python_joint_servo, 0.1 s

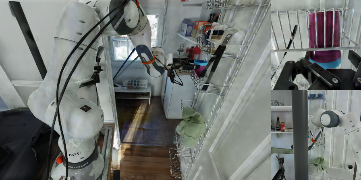R joints 58 29 -10 -104 -110 111 142, 642 427 329, 98 -21 5, 21 98 3, 88. Camera 192 -282 592, 6 84 -53, 100 -6 0
arm.servo_j([1.018, 0.504, -0.180, -1.824, -1.914, 1.946, 2.482])
arm.gripper.move(0.088)

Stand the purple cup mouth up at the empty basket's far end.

arm.servo_j([1.052, 0.339, -0.163, -2.003, -1.884, 1.920, 2.467])
arm.gripper.move(0.084)
